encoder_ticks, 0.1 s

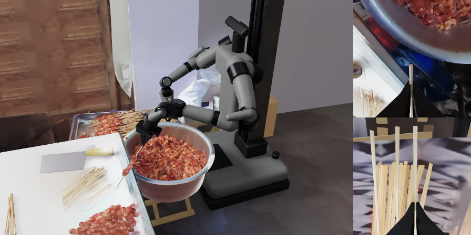R joints 35 71 16 -124 -88 -65 -36, 228 -335 252, 0 -2 -100, 2 100 -2, 2. L joints -31 58 -24 -121 -36 0 -81, 519 212 558, 34 -1 -94, -77 57 -29, 2. Camera 825 1505 1601, -28 -78 -56, -94 33 0
2448,2852,2228,632,1051,1308,1641,2,1694,2709,1779,673,1635,2047,1125,2

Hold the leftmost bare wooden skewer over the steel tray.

2448,2852,2228,632,1051,1308,1641,0,1669,2700,1773,639,1644,2071,1100,0
